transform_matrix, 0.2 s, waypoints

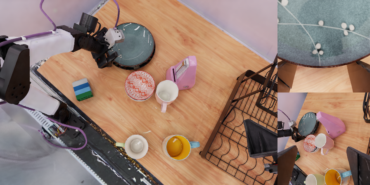R 323 -187 358, 73 62 -30, 38 -72 -58, 86. L 318 345 19, 48 -28 -83, -47 -88 3, 86. Camera 132 2 763, 19 17 -97, 65 -76 0
right matrix: 0.572 0.381 0.726 0.323 -0.305 -0.723 0.620 -0.187 0.761 -0.576 -0.297 0.358; gripper: 0.086
left matrix: 0.746 -0.465 0.477 0.318 -0.375 -0.885 -0.277 0.345 0.551 0.028 -0.834 0.019; gripper: 0.086

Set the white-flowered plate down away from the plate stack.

right matrix: 0.572 0.382 0.726 0.323 -0.305 -0.723 0.620 -0.187 0.761 -0.576 -0.297 0.358
left matrix: 0.699 -0.483 0.527 0.339 -0.379 -0.875 -0.300 0.340 0.607 0.010 -0.795 0.031
